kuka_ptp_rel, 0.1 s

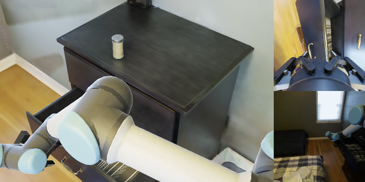R joints -163 -9 56 -119 -135 32, 704 172 -245, -1 -74 -67, -12 -67 74, 85. Camera -62 564 818, 50 -55 -67, -74 -67 0

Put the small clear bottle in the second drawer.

PTP_REL {A1 -2.26, A2 -3.08, A3 1.75, A4 -0.81, A5 1.30, A6 2.72}
GRIP(84.7)
